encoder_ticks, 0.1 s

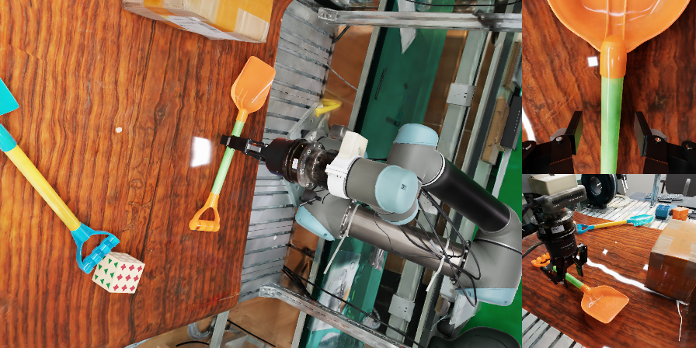R joints -20 -107 132 -114 -91 79, 343 -12 26, 1 -1 -100, -99 14 -1, 56. Camera 1072 -87 652, -80 13 -59, -60 -19 77
1816,825,3547,755,1012,2950,56

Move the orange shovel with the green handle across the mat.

1816,826,3552,749,1012,2950,15
